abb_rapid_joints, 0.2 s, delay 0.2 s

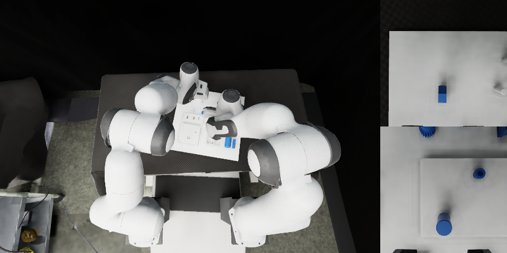R joints 6 15 7 -144 -6 159 74, 451 -132 98, 0 0 -100, -18 -98 0, 36. L joints -13 36 -7 -109 7 145 31, 589 36 82, 0 0 -100, -18 -98 0, 29. Camera 48 29 1173, 32 0 -95, 0 -100 0
T_ROB_R: MoveAbsJ [6.3,15.5,7.4,-143.8,-5.8,159.1,74.1], vmax, fine, tool0;
T_ROB_R: g_MoveTo 36.3;
T_ROB_L: MoveAbsJ [-12.7,36.3,-7.4,-109.1,7.3,144.5,30.6], vmax, fine, tool0;
T_ROB_L: g_MoveTo 28.6;

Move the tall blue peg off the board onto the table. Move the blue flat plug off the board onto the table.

T_ROB_R: MoveAbsJ [6.8,19.6,6.4,-142.5,-7.2,162.0,74.9], vmax, fine, tool0;
T_ROB_L: MoveAbsJ [-12.9,39.8,-7.1,-107.1,7.7,146.0,30.6], vmax, fine, tool0;
T_ROB_L: g_MoveTo 29.5;
